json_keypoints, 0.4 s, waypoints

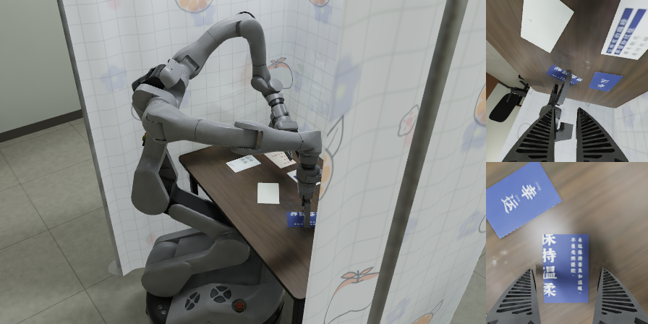R 539 -93 29, 2 0 -100, 8 -100 1, 119. L 487 96 181, 35 -78 -53, 81 53 -24, 39. Camera 433 -1490 1227, -9 82 -56, 99 10 0
{"right": {"points": [536.4, -92.2, 148.9, 533.6, -23.5, 28.6, 544.6, -161.8, 29.3]}, "left": {"points": [445.1, 188.7, 244.0, 510.9, 111.2, 173.8, 463.0, 80.2, 187.8]}}

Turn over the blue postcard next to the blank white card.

{"right": {"points": [533.4, -91.0, 137.9, 530.8, -30.2, 17.5, 540.5, -152.9, 18.3]}, "left": {"points": [444.9, 188.9, 244.0, 511.0, 111.5, 173.9, 462.8, 80.2, 187.9]}}
